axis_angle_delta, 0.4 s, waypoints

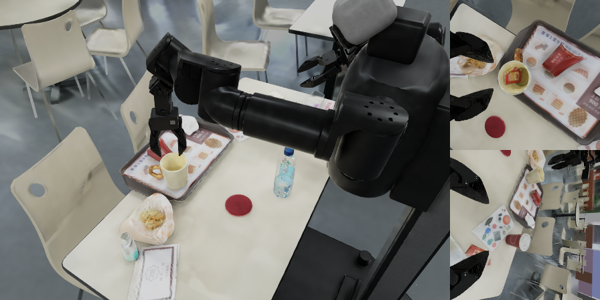R 346 -398 227, 74 40 -54, 48 -88 1, 92. L 546 148 179, -4 5 -100, -82 -58 0, 53. Camera -26 755 967, 38 -62 -69, -86 -52 0

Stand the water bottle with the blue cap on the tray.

right position: -6.6 10.7 -2.1; rotation: 0.18 -0.17 0.97 14.2
left position: -3.7 8.3 3.8; rotation: -0.82 -0.58 -0.02 17.3; gripper: 8.3
